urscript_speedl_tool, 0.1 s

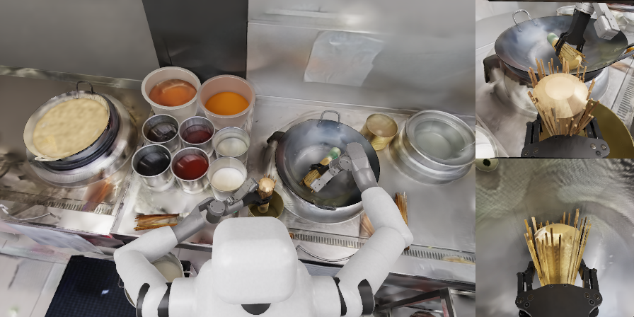R 372 1154 654, -24 94 25, -72 -34 61, 71. L 123 1109 548, 79 35 50, 54 -1 -84, 57. Camera 1293, 1 84 54, 100 -1 0

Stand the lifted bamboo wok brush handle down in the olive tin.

speedl(in_tool([0.000, 0.000, 0.000, 0.00, 0.00, 0.00]), a=5) # right
rq_move(1) # right
speedl(in_tool([0.008, 0.003, -0.001, 0.00, 0.00, 0.00]), a=5) # left
rq_move(198) # left
